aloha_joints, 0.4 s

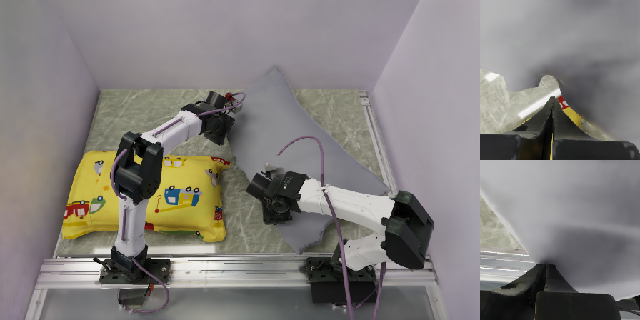R joints 59 80 55 -55 11 54, 128 -101 99, 25 4 -97, 7 -100 -2, 0. L joints -29 120 95 -33 4 4, 429 57 82, 41 -32 -86, -56 -83 3, 0. Camera -175 6 965, 51 -1 -86, -1 -100 1
[-0.506, 2.100, 1.657, -0.583, 0.074, 0.068, 0.00, 1.031, 1.389, 0.954, -0.966, 0.199, 0.948, 0.00]

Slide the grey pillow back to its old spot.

[-0.518, 2.079, 1.625, -0.569, 0.065, 0.052, 0.00, 1.011, 1.340, 0.914, -0.970, 0.197, 0.928, 0.00]
